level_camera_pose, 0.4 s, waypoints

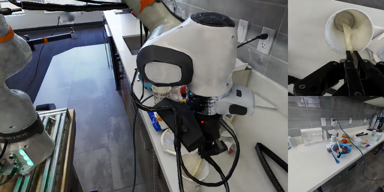R 137 411 342, 10 99 4, -38 0 92, 9. Camera 560, -3 55 84, 100 5 0
R534603336510599504462500592009

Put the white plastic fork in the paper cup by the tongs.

R536603336509599504462500592000
